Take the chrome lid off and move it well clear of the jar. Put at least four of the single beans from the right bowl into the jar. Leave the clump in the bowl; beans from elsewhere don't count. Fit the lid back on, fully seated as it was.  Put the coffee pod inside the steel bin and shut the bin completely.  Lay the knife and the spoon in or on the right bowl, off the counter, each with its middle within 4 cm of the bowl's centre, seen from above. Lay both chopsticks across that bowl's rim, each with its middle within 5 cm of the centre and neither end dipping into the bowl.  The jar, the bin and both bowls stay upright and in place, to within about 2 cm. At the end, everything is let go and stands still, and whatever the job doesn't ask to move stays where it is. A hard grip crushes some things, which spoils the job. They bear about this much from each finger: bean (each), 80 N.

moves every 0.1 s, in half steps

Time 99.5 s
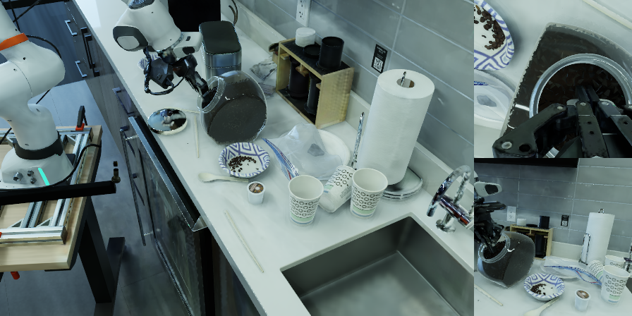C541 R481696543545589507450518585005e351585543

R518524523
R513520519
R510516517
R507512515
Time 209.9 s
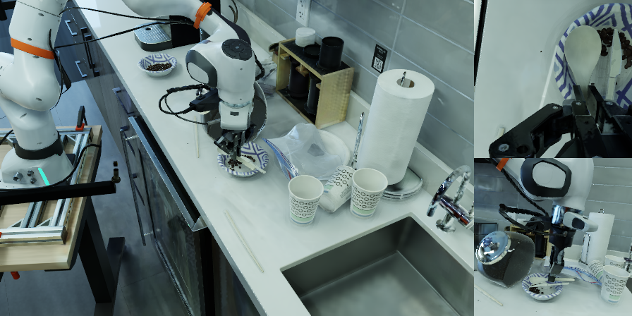C541 R502709494500599510577494563012e405601544

R530516527488530486490
R519532514490524490490
R512538507491520491490e504532545
R506540505493516493490
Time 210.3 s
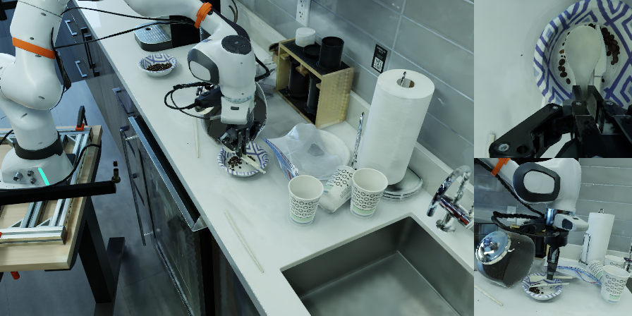C541 R506712498504600506582493557012e405603548

R504538505495514494490
R502534504496510495490
R500530503496510495490
R500528503499508494490
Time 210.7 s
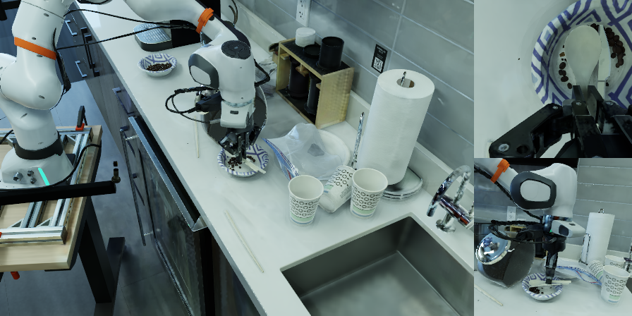C541 R506715498504600504583494556012e406606551

R500528503499508494490
R500528503499508494490
R502524501499508494490
R503518500499508494490
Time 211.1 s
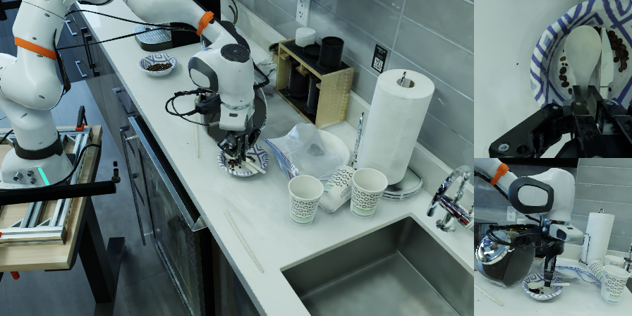C541 R505718499504600504583494555012e406607552

R504512498499508494490
R504508498501506496490
R504508498501506496490
R504508498501506496490
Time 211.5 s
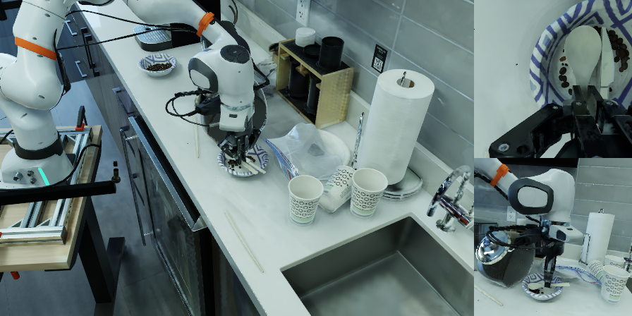C541 R505719499505600504583494555012e407607552

R502508497501506496490
R501506498
hold
hold
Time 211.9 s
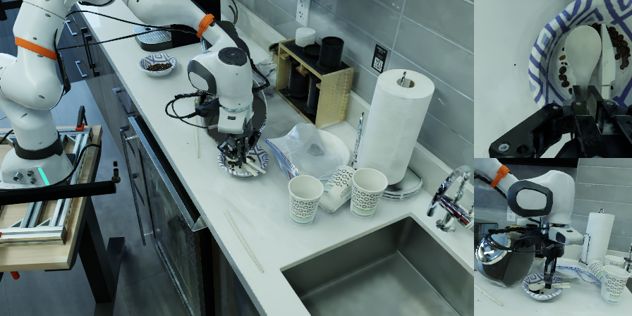C541 R506720498507600504585492553012e407608552

hold
hold
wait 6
R499498502500500500514
R499498502500500500509
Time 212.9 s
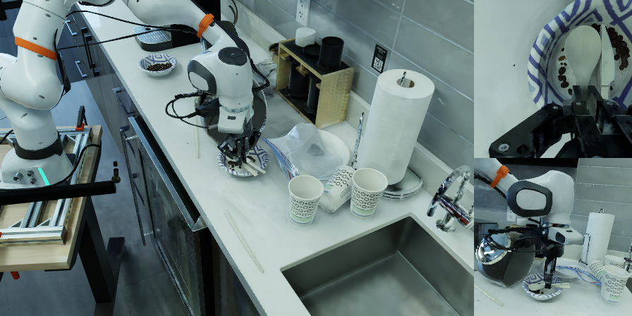C541 R506720499507600504585492553012e407608552

R492458504500502500510
R483420507
R459420519514510508500
R433438535527518517500
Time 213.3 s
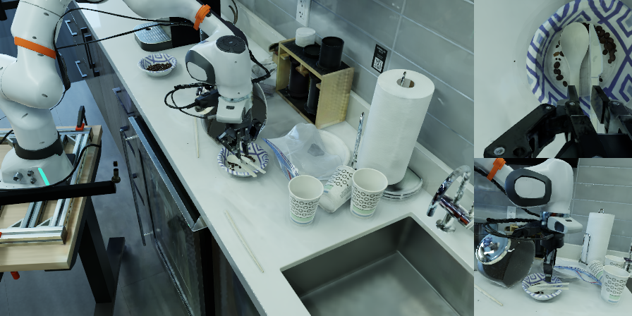C541 R505712500508600505586491550022e403605553

R408470545538524523500
R395488542542526523500
R415494532531518518500
R416496538531518518506e470460466
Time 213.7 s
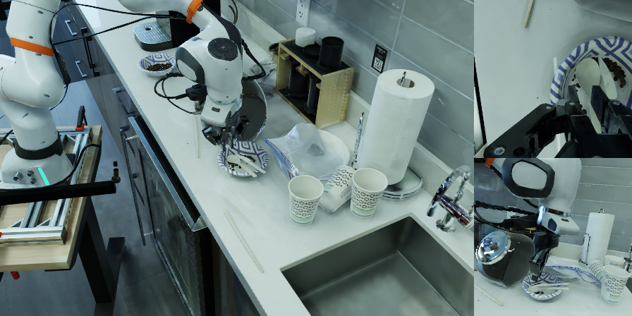C541 R494710504501598520592492537022e399599549

R413496548536522519506e468462466
R431494541528516516505
R433494541529518514500
R436494540529518514500
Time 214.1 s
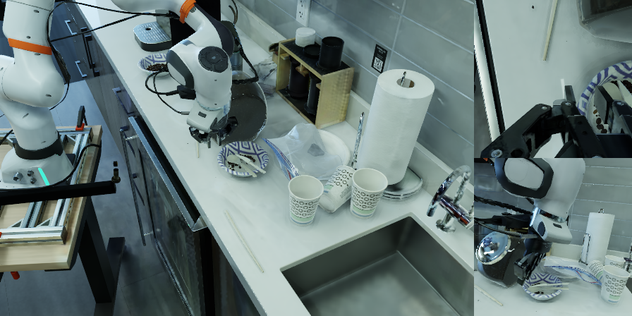C541 R485711509496595532596495528028e396596546

R438494541531518512500
R452492532523514509500
R459492529521512508505
R463490527520510507505
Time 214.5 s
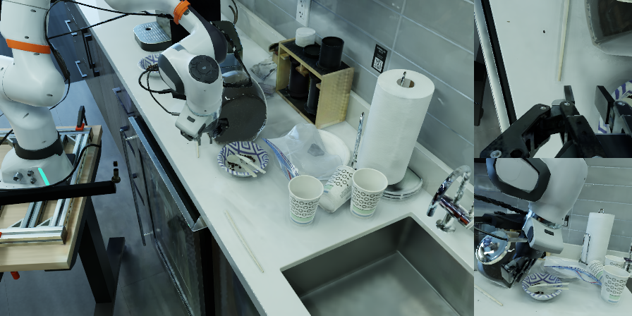C541 R479711512494592540598497521030e394594544

R466490527520510507500
R468490524518510506500
R471490523518508506500
R472490522515508506500
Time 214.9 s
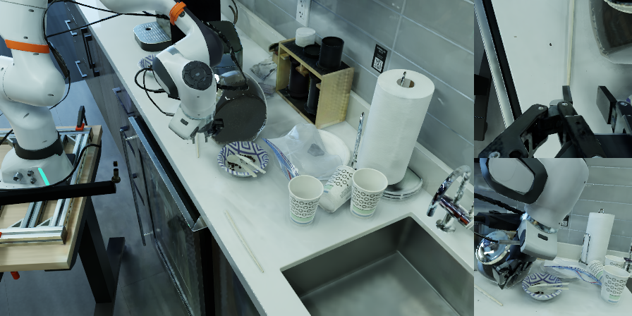C541 R475711514494589545599498516033e392592542

R475490521515506506500
R476490520515506506500
R480490517514504505500
R485490514510504503500
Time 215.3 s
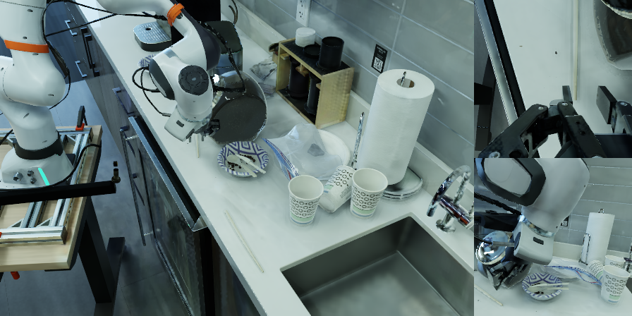C541 R472712516493587549599500514033e392591541

R490490510509502501500
R493490510506502502500
R493490510506502502500
R494490508506500502500
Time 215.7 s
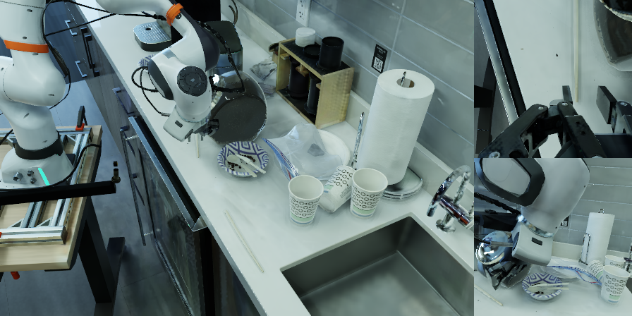C541 R472711516494586550599500513033e391591540

R494492508
R496494505
R497496500
hold
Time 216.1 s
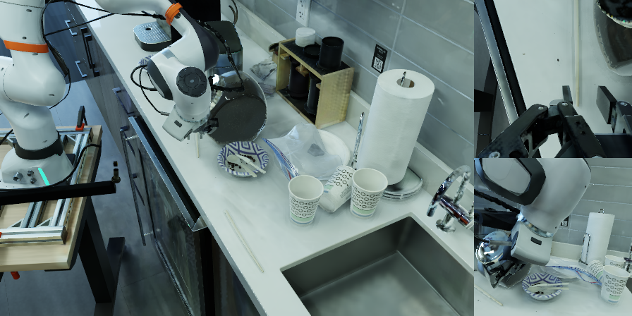C541 R471710517493585552599500513033e391590540

hold
hold
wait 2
R505532504500500500490
R509558509500502500490
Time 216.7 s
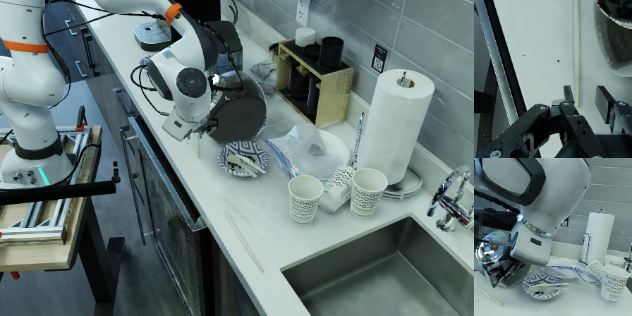C541 R471710518493585553599500512030e391590539

R513574512498502499492
R512578511
R510572507494498498500
R506564505494498498500
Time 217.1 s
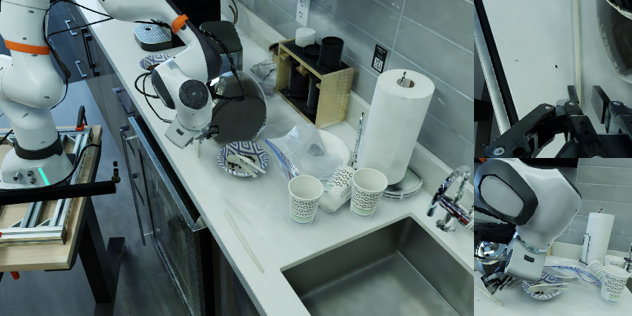C541 R472719522493583555599501511022e396593540

R509554501494498498500
R508540496494498495500
R509534494494498495500
R509532494495498496500
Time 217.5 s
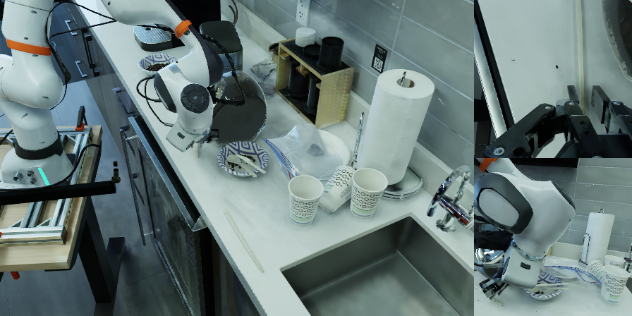C541 R471724524493584554599502511022e398595543

R508532496496498495500
R507530498496498495500
R507528498496498495500
R506526495495498496500
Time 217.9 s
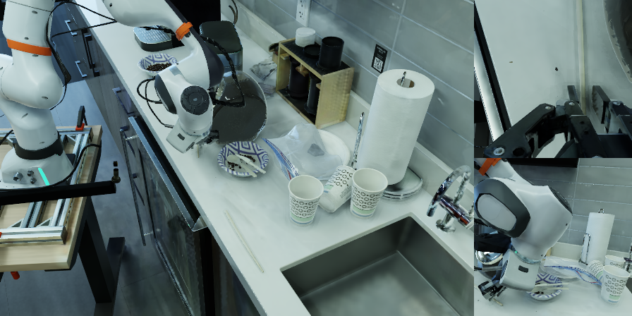C541 R471726525493584554599502511022e398596544

R507526493495498496500
R508526489495498496500
R508526489495498496500
R508522489496498495500
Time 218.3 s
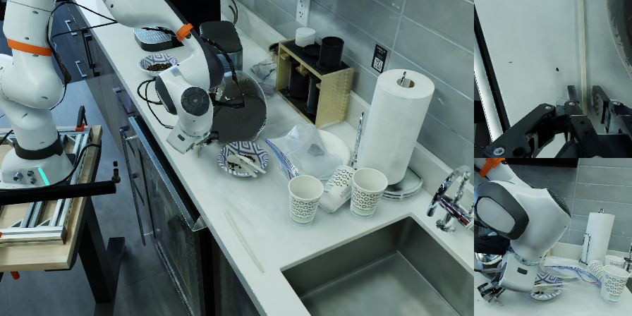C541 R471727525492584554599502511022e399597544

R508520489496498495500
R508518489496498495500
R508516489496498495500
R508516489
